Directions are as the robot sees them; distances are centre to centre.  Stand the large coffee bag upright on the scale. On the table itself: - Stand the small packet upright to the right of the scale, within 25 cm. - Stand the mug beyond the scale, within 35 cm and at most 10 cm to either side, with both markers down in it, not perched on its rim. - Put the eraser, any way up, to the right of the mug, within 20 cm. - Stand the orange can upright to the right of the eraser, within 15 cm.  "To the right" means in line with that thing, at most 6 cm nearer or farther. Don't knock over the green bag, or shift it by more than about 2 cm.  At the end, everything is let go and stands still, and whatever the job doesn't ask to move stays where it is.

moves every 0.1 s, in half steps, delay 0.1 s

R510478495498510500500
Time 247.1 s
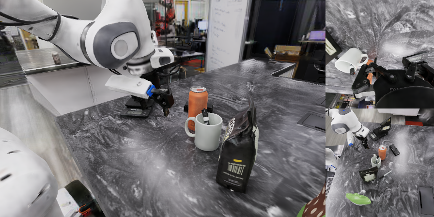C526 R491573383515596524415500553088e410480278

R519456489498520502500
R533428480496534502488
R544408473492544503488
R552404468490552503479
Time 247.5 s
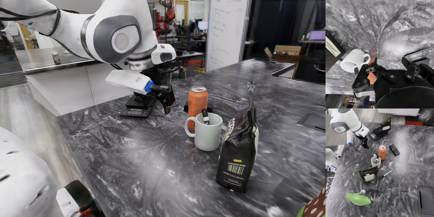C526 R493569382515596523421498561081e408480278

R556408466490554505489
R559418463490556505478
R561426463488556505488
R566438465488556507478
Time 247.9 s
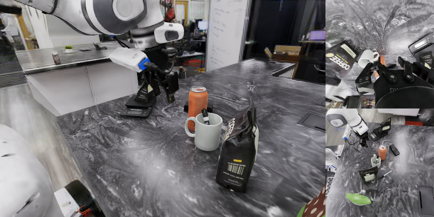C526 R499556377518597517439497580060e405480280

R568446467489556509486
R574456464489556509476
R577462462489556509484
R581474460491556509488
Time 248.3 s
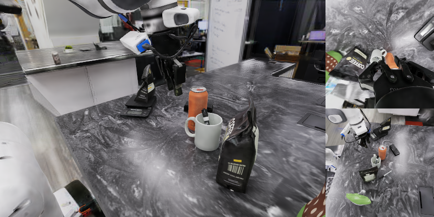C526 R508548371518598510463497593039e406478286

R583484458491556511493
R583500456491556511500
R583514456493556511500
R562512469493540509500
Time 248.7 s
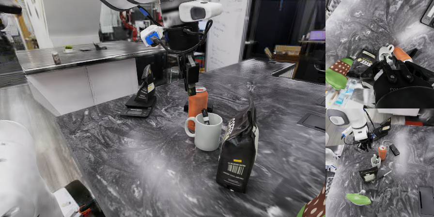C526 R518547365515599504490497599029e410476292

R552522474495536508500
R544526477494532506500
R540526477494532504500
R535520481496524502500
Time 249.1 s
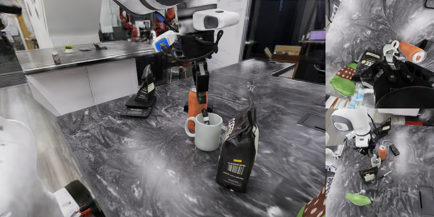C526 R524552361511599501508498600029e415474297

R531518488496520502500
R528516494498516500500
R526516496498514500500
R524516496498514498500
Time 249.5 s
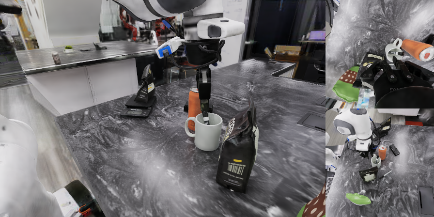C526 R526556359509600499517500599029e418474299

R524516494498512498500
R522516494498512498500
R519518493498512498500
R518514493498510498500
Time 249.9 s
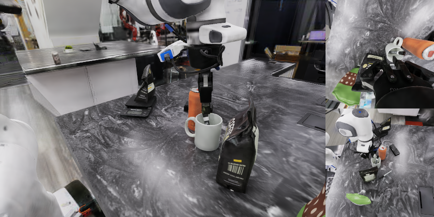C526 R527558359508600498521500598029e420474300

R516510493498508498500
R514506495
R514502495
R514502495
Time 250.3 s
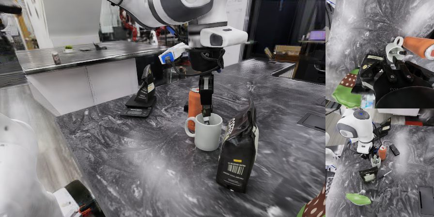C526 R528560359508600498524500597029e421473301

R514502495
R512502495
R508500497
R504500500
